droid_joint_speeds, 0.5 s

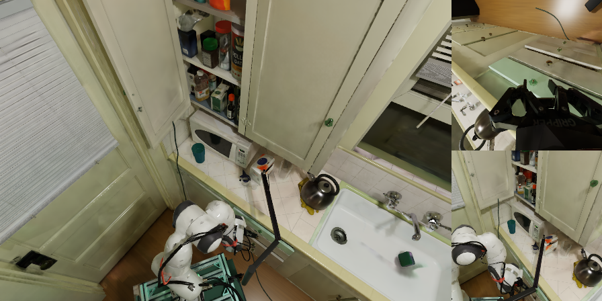R joints -52 17 -15 -147 -127 153 106, 129 -451 -108, -18 -64 -74, 68 46 -57, 61. Camera -208 -160 1372, 55 -19 -81, -33 -95 0

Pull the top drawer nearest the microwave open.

[0.01, 0.00, -0.01, 0.00, 0.01, 0.00, 0.00, 0.32]
